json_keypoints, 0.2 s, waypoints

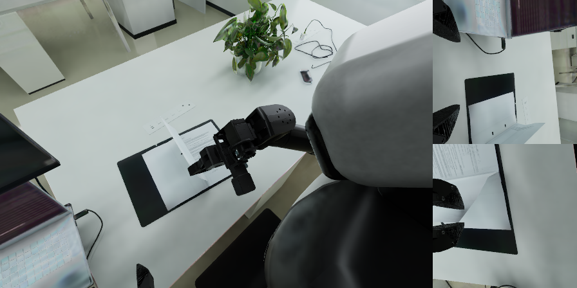R 381 38 181, 37 37 -85, 16 88 45, 20. L 270 345 254, 79 -20 -57, -26 -97 -2, 92. Camera 115 178 798, 41 -37 -83, -67 -75 0
{"right": {"points": [336.5, -6.6, 283.7, 377.9, 19.7, 172.4, 384.3, 55.3, 190.5]}, "left": {"points": [175.0, 368.6, 322.7, 255.7, 290.3, 252.6, 284.7, 398.8, 254.8]}}

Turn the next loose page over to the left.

{"right": {"points": [338.0, 0.5, 286.4, 379.4, 26.4, 174.9, 386.0, 62.7, 193.4]}}
